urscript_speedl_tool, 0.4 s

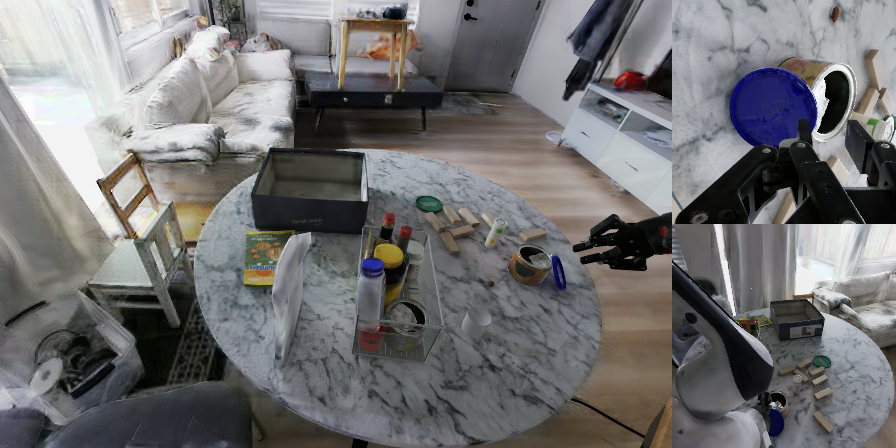R 580 485 519, -58 75 32, -65 -66 38, 29. Camera 600, 3 64 77, 100 -5 0

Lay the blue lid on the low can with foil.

speedl(in_tool([0.000, 0.001, -0.002, -0.02, 0.00, -0.01]), a=5)
rq_move(168)
